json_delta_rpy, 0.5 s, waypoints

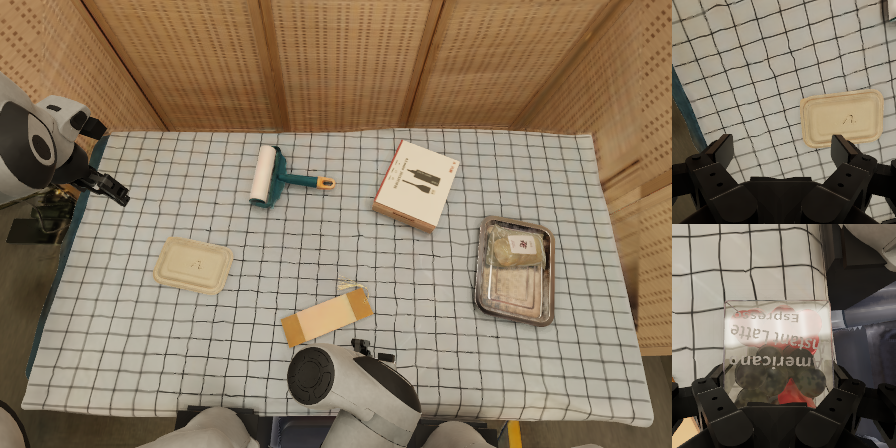R 146 -53 55, -2 -30 -95, -100 7 0, 77. L 454 480 224, 0 0 -100, -28 -96 0, 85. Camera 164 18 871, 36 1 -93, 5 -100 1

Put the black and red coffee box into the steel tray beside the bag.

{"right": {"position": {"x": 0.4, "y": -0.7, "z": -0.7}, "rotation": {"roll": -0.1, "pitch": 0.2, "yaw": -0.1}, "grip": 0.44}, "left": {"position": {"x": -0.2, "y": -0.1, "z": -0.2}}}
